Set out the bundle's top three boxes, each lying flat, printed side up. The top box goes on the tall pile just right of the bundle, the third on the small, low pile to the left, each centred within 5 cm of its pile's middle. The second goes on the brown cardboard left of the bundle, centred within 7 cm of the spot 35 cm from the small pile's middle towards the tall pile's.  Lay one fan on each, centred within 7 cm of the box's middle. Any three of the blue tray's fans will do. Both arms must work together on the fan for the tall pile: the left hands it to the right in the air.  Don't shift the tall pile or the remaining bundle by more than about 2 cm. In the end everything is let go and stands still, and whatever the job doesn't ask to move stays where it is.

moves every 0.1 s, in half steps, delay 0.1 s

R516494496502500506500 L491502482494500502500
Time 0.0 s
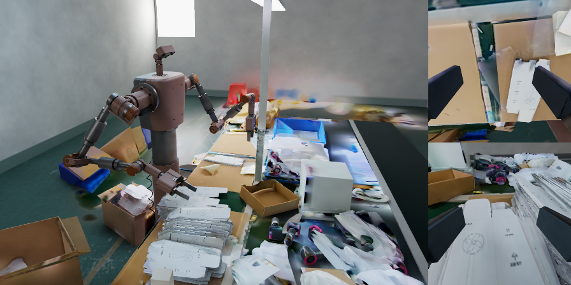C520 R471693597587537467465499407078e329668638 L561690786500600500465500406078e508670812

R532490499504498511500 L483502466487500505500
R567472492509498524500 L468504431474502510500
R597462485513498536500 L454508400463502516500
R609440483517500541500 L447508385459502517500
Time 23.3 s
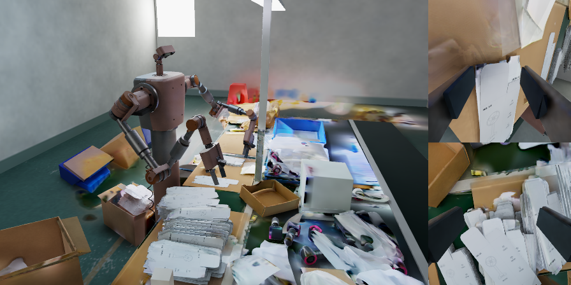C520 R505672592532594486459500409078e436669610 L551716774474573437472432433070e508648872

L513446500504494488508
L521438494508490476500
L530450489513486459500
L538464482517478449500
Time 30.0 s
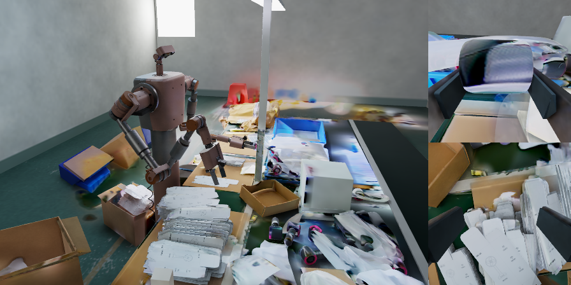C520 R505672592532594486459500409078e436669610 L563692759595517473473497404060e457681852

L387486437502554499490
R508500521504508505500 L388494428504556499490
R515500539508516510500 L391492425504554499490
R524500581515530518500 L402494415502550499490
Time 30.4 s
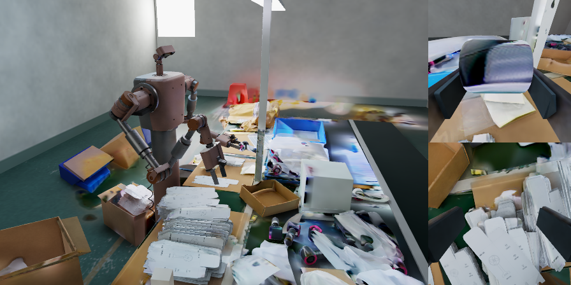C520 R506672596528595487453501412078e440667615 L540690744577517438437499422060e459675866

R529502613520542525500 L412496407502546499490
R530502632520542525500 L427496395501540497490
R525504636521542522500 L437498387500534500490
R515506639521540518500 L445498382498530501490
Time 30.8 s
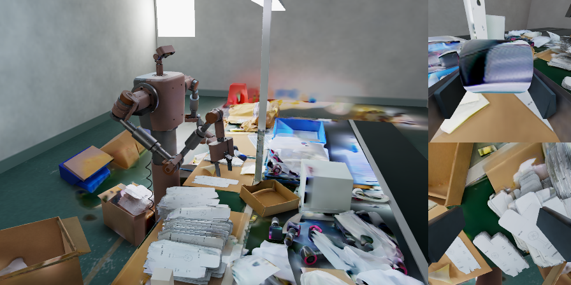C520 R512673622507600495426502433078e452661631 L523690722555518418417500444060e468675864

R508508642521538516500e520480578 L451498379498528501490
R503508640520536514500e510486567 L453498379498528501490e530532414
R499508635517534511500 L451496379498528501490e522530411
R498506616514530510500 L461496399499522503490
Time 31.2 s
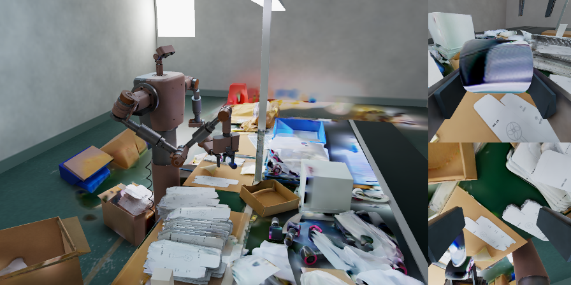C520 R512674650498600509408501461078e456657645 L512691697536518409407500463060e476680849

R498506599514522508500 L467496416498518501490
R498506563508514504500 L479496444497512499490e504512454
R499504537505506502500 L487498466500506500490e487512471
R500502517 L496496484
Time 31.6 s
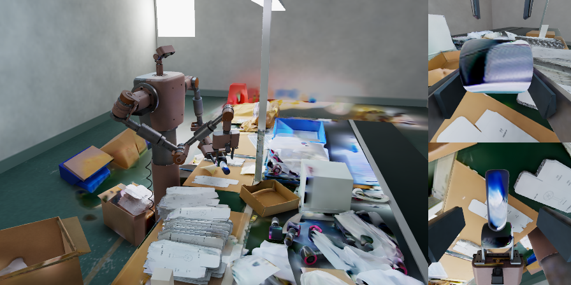C520 R512675665495599517404500473078e455657650 L507690685528518406404501472060e480683838

R501500504 L499498496
hold
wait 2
R501514502
R501530502
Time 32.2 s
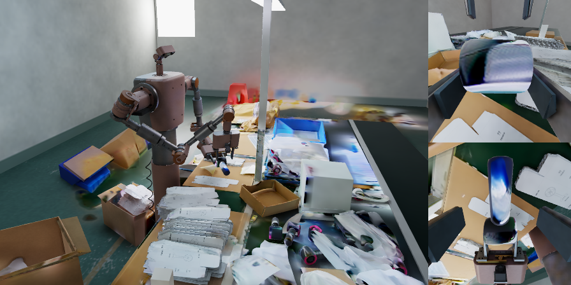C520 R513676666495598517404500472078e454658649 L507691684528518406404500472060e479683837

R499546503
R499556503e479528467
R497558503e480528458
R497558497
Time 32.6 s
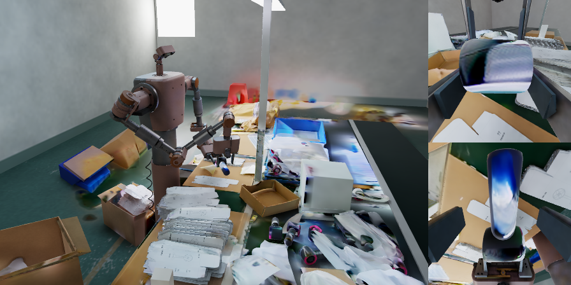C520 R513686667496598517404501472078e451662647 L507691684528518406404500472060e479683837

R497544499498500501500
R498528501
R498514501498500501460e501504468
R498506501498500501460e504500460
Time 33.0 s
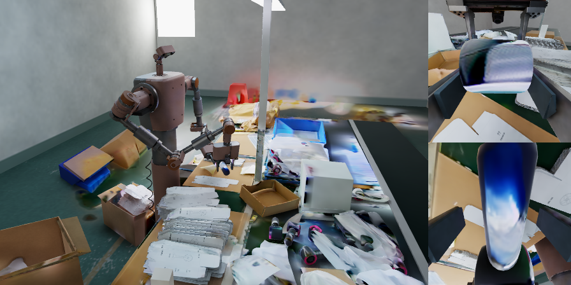C520 R512693667495598517404499473058e449664644 L507691684528518406404500472060e479683837

R500502496498498501460
R501500497500500500460
R502500499500500500473
R500500500500500500473
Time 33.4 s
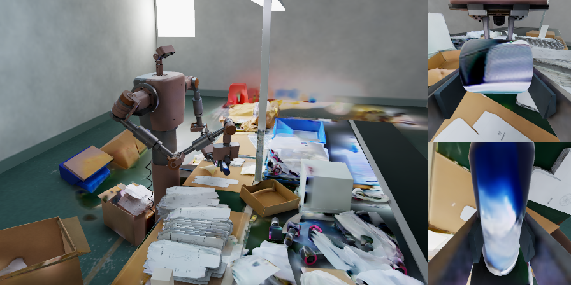C520 R512693667495599516404499472028e449664640 L508691684528518406404500472060e479683837

R500500500500500500473 L498500501500502500520
L498500501498502501520
L494496519500500500512e472504517
Re503498473 L492494537e466500534
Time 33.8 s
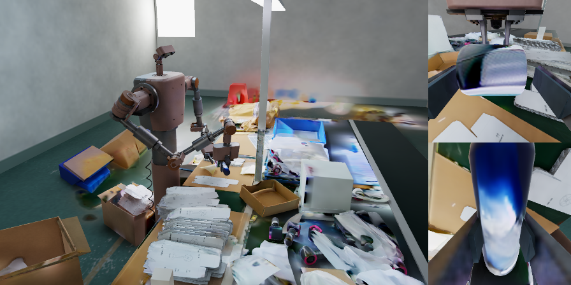C520 R512693667495599516404499473028e449664639 L507689685527517405404502473079e477683840

R503496484e507494457 L488492564500496504500
R508492465 L489492585499494503500
R503488433500490500490 L519502602503478503500
R494486404500478500490 L550508612506462504500
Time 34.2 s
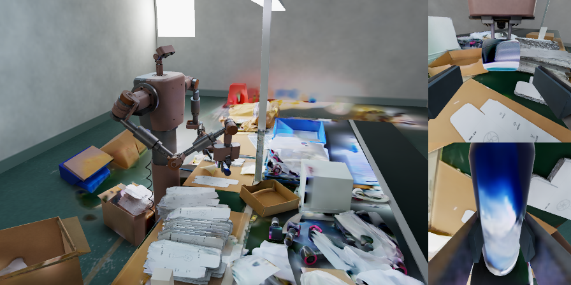C520 R513692660494599515405499468028e450663631 L507688702534518408406499465079e464682850

R470492402500464500490 L567514612507454506500
R447500415500450500490 L573516611508450505500e371492507
R437504421500446500490 L584512601509450507500e408498487
R435506422501444502490 L596510592509450512500
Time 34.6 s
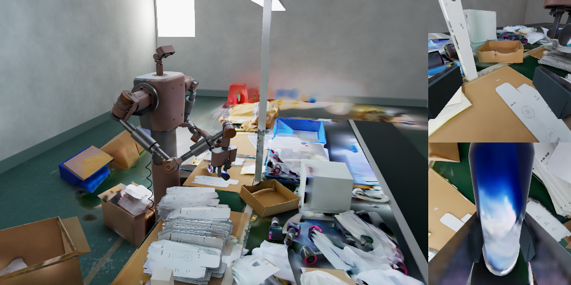C520 R504691641490599513423501436028e446663616 L523691725563526427425499434079e446682852

R433506422499444503490 L612502565512454515500
R433506422498446501490 L620498541513458519500
R433506422498446501490 L628488512510464520500
R433506422498446501490 L628486495510468522500
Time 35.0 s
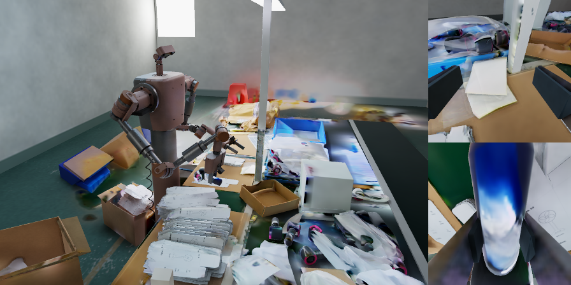C520 R491692625486599508458501409028e437664601 L548691736578541453449499414079e451685838

R439506429499450503490 L611482489509474518500
R444508435499456503490 L593482487506480515500
R456518450500470500490 L565490491503486509500e572492448
R466528461500484500490 L541492495501492504500e555490475
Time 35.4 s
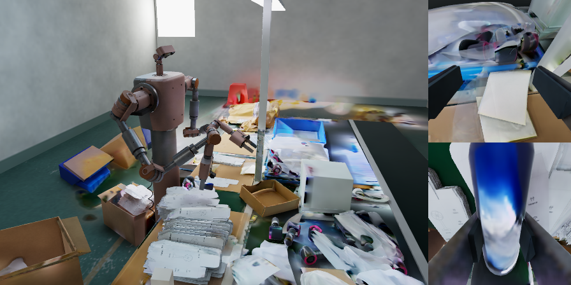C520 R480694611484599502490500400028e428664589 L567689734579552469464499407079e468687820

R476536470501492502490 L519494499
R480540475 L506498498
R486534484
R488526490 Le516496509
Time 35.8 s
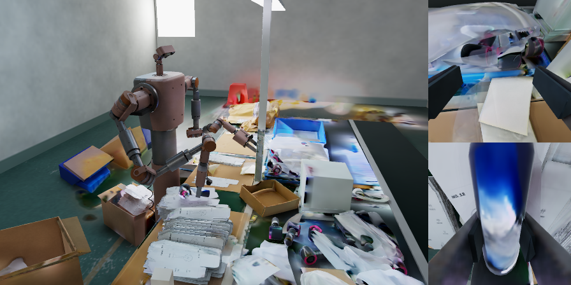C520 R477701606484599501494500400028e421664585 L569689734579553470465500406079e473687818

R492514496501500502540 Le519496512
R496506500501500502540
R496502501501500502538
R496502501501500502514
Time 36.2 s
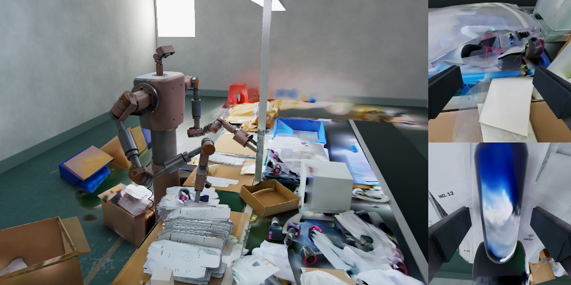C520 R477703606484599501495500400075e419665584 L569689734579553470465500406079e474686819

R496502501
R496500501
hold
hold
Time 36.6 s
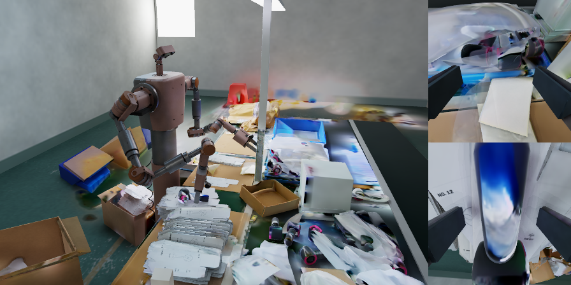C520 R476703606483599501495501400078e419665584 L569689734579553470465499406079e475686820

hold
R504482500 L507512512496502495500
R508464499 L513526525491506488500
R516442498503502497500 L522548547488510479500
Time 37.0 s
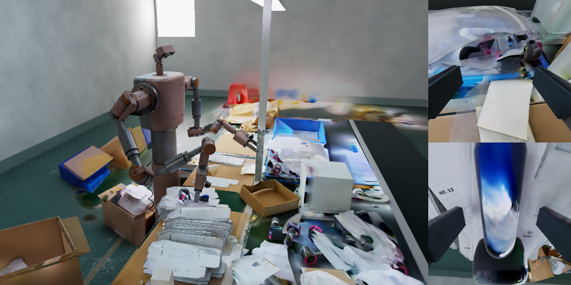C520 R476700605482598501495500400078e421663583 L570690735580549466463497407079e472686827

R525428499504502494500 L529560560483514470500
R541418502515504488500 L528566564485514471500
R551416507525506482500 L525566561490514474500
R557416509531508480500 L518548542493510481500
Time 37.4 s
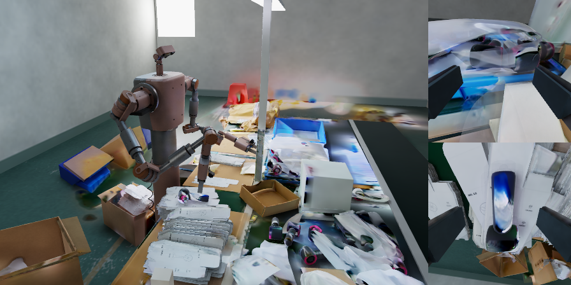C520 R484684606491599512493511401078e427659582 L577701745584524452452493413079e460685841

R559416510534508477500 L512536532498504490500
R556422507532508477500 L505516513
R549430505527506481500 L503506508
R534452505519504487500
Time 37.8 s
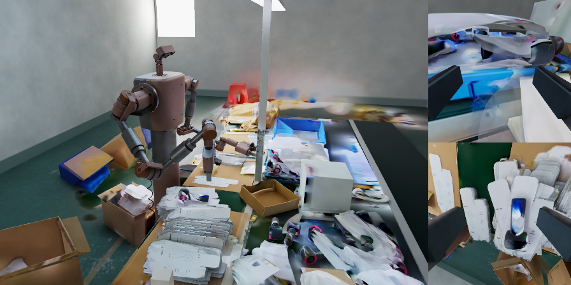C520 R495668607506594534491534407078e432656583 L579706749584521450450494413079e451686838

R523470504512504491500e515498512
R510486503505502496500e510502511
R503496501
hold
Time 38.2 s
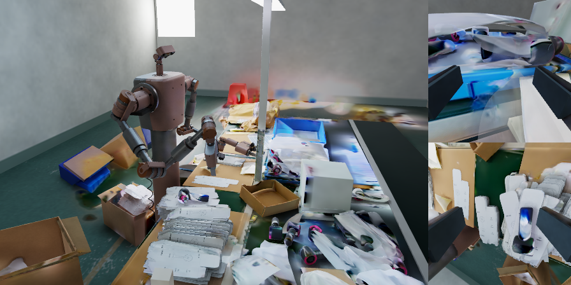C520 R498664608511592539491540409078e434655584 L579706749584521450450494413079e451686837

hold
L511504496497502499500
L524508491497506499500
L530510489
L531506486
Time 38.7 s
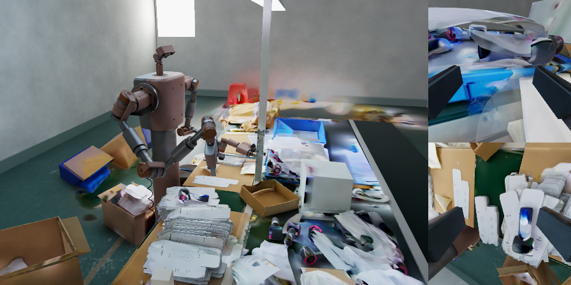C520 R498664608511592539491540409078e434655584 L582707748583520448448494415079e452687834

L530506483
L530506483
L535506479
L538508477
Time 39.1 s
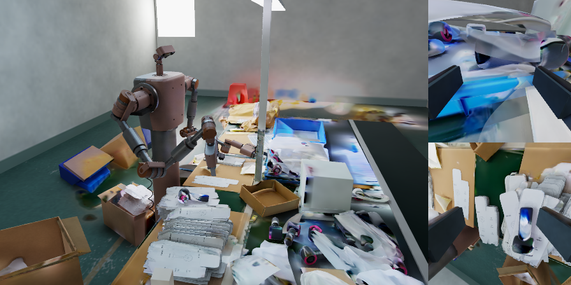C520 R498664608511592539491540409078e434655584 L588709744583520448448493415079e458687829

L542508476
L542508476
L535506479
L528504483
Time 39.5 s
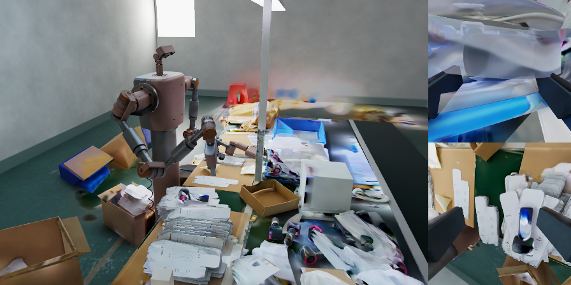C520 R498664608511592539491540409078e434655584 L596711739583520448448493415079e462688820

L515502490500500500460
L506500498500500500460
L502500499500500500460e496500489
L500500500500500500460e494500489
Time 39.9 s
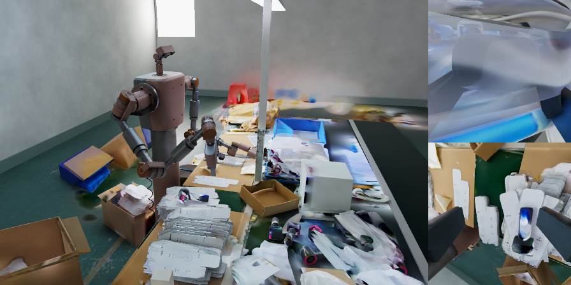C520 R498664608511592539491540409078e434655584 L598711738583520447447496415065e464687816

L500500500494498502460
hold
Le503500503
Le505500507
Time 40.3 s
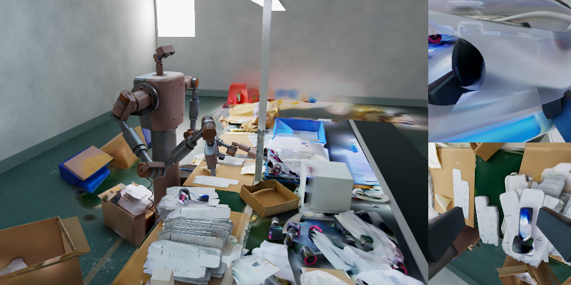C520 R498664608511592539491540409078e434655584 L598711738583519448448492415065e463688815

hold
hold
hold
hold
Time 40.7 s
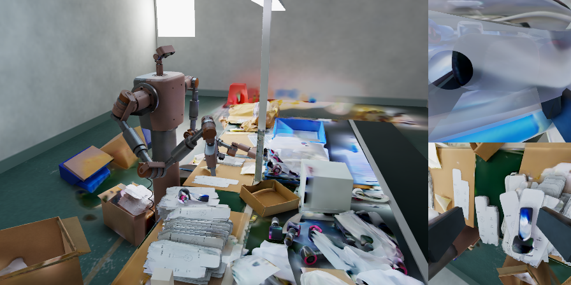C520 R498664608511592539491540409078e434655584 L598711738583519448448493415065e463688815

hold
hold
hold
hold
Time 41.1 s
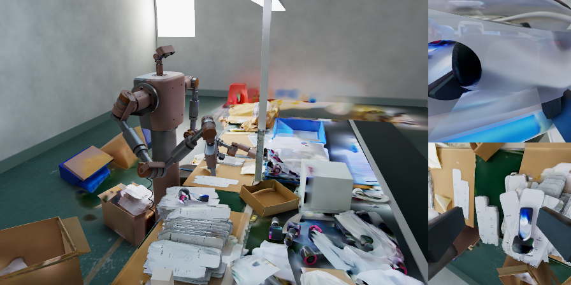C520 R498664608511592539491540409078e434655584 L599711738583519448448493415065e462687813

L500500506500492500490
L502500512502484499490
L502490510501486502490e485500482
L501480508499490503490e506502523
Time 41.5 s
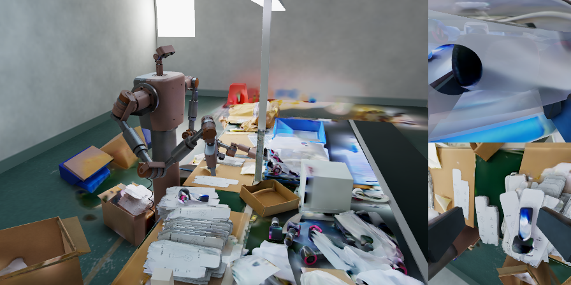C520 R498664608511592539491540409078e434655584 L599710740587520455455494411065e460687811

L498470505
L496464500
L474476510
L450490521e471502553
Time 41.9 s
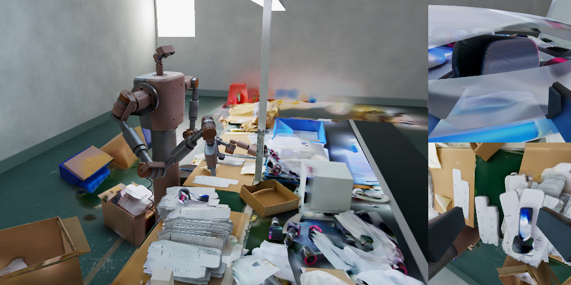C520 R498664608511592539491540409078e434655584 L597704742588520457457494410065e460688819

L436496528e454500553
L433494531
L425476534
L421458536
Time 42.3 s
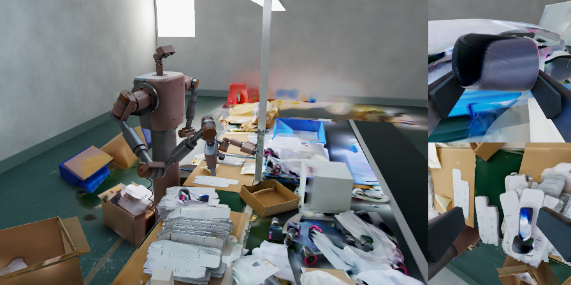C520 R498664608511592539491540409078e434655584 L583702749588520457458493410065e451687830

L408452523500504500490
L396454513503510501490
L385478483505520502490e467474585
L378500458508528505490
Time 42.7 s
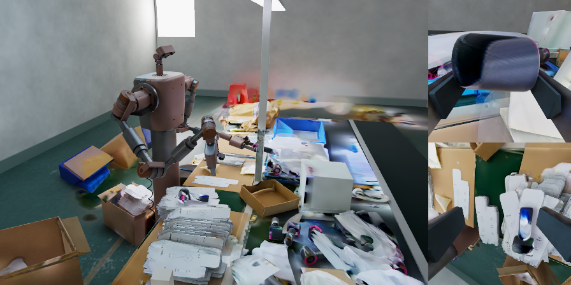C520 R498664608511592539491540409078e434655584 L563694751585522451451495413065e443683845

L375510446510532505490
L379510443508532505490
L382514439509530507490
L383514437510528509490
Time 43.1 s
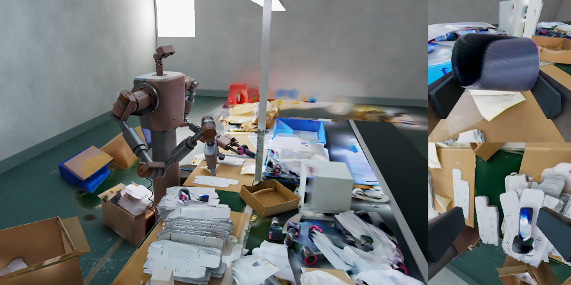C520 R498664608511592539491540409078e434655584 L538697739571529436433499426065e443680856

L386514429512526508490
L392516423512522510490
L398518414513518512490
L402516408514516514490
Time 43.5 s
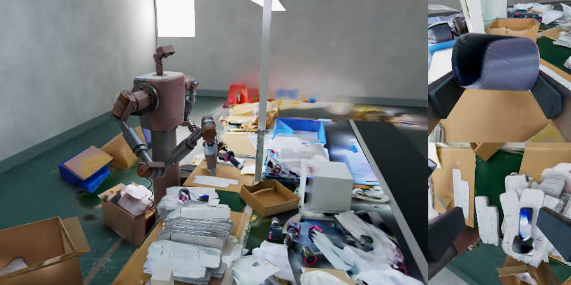C520 R498664608511592539491540409078e434655584 L514702724557542429422501438065e446681853

L412516413513514512490
L421514418510512511490e452524411
L443524438507508508490e432512427
L462532456503502508490
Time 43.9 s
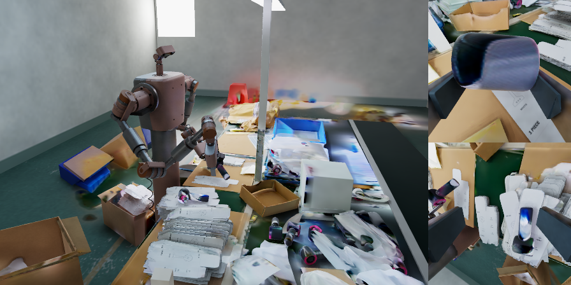C520 R498664608511592539491540409078e434655584 L498705707547551428416500445065e443685840

L480544480
L489550493e453492494
L493552509e444488504
L490550519
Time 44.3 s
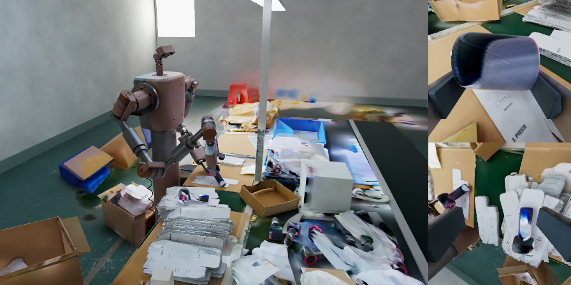C520 R498664608511592539491540409078e434655584 L496713705546551428416500446065e435685836

L492542518
L495534515
L496520508501500502515e474494499
L500510504501500502515e475494495
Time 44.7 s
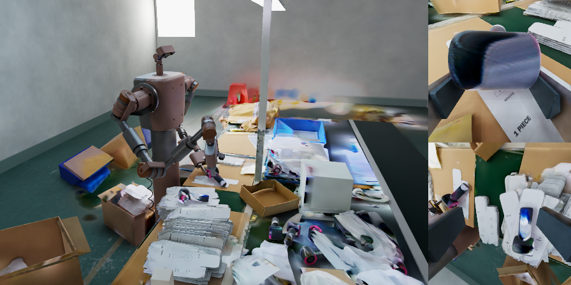C520 R498664608511592539491540409078e434655584 L494720707546552428416500446070e430684837

L499504503501498502509
hold
hold
hold
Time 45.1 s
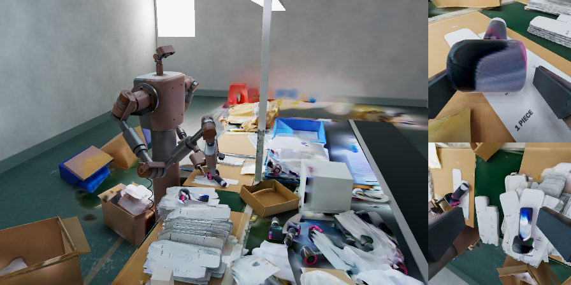C520 R498664608511592539491540409078e434655584 L494721708546553428416499446080e426683837

hold
L503480501494500496500
L503460503488500492500
L510436509483500489500
L514420516480498486500
L552434536482490487500e469484514
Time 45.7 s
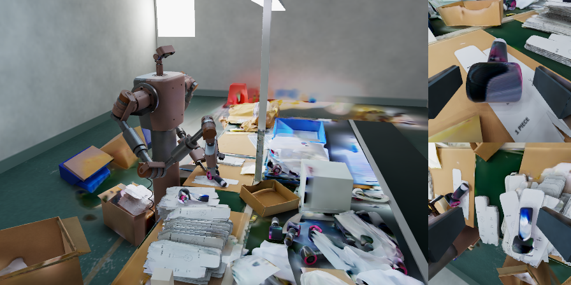C520 R498664608511592539491540409078e434655584 L496708709550540423416500445080e423681840

L586458553488482492500
L605472564493478494500
L612476567495478493500
L617476563496476495500
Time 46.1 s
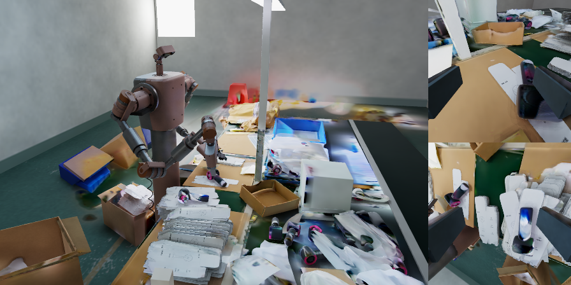C520 R498664608511592539491540409078e434655584 L516702721563532429425500434080e423680841

L618476559497476497500
L623474544501476504500e582526487
L627472532508474510500e612534475
L626464513511476513500
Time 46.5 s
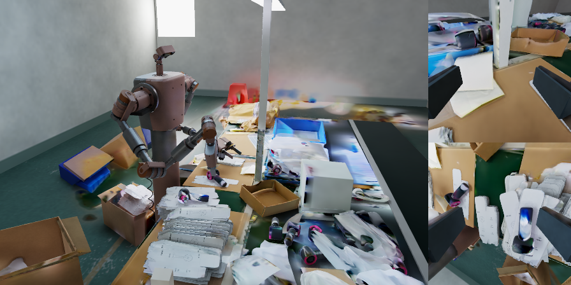C520 R498664608511592539491540409078e434655584 L542698732574536443439500421080e436684836

L623464499511478519500
L606466493511480519500
L589468488510482515500
L560478490506488511500
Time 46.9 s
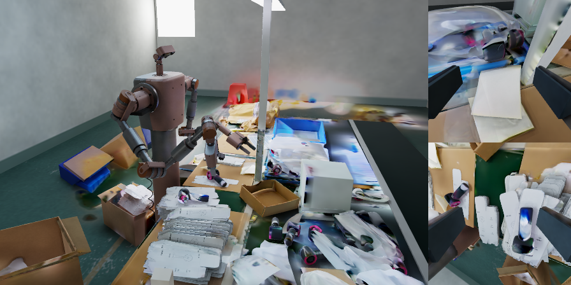C520 R498664608511592539491540409078e434655584 L564692732575551458451500413080e460688824

L538486494505494507500e568492481
L518492497e546494502
L506496500
hold
